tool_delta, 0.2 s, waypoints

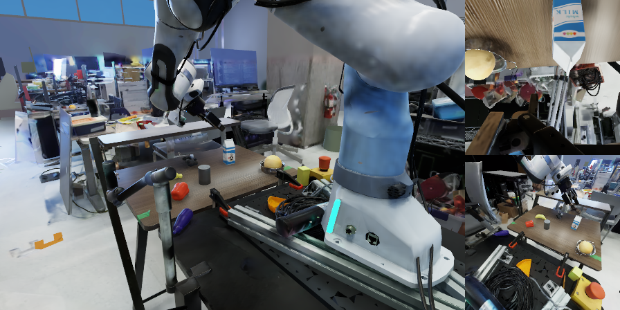R -55 253 1033, 64 69 33, -46 1 89, 74. Camera 416, 0 34 94, 100 0 0

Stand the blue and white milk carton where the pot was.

R503502501500500501501
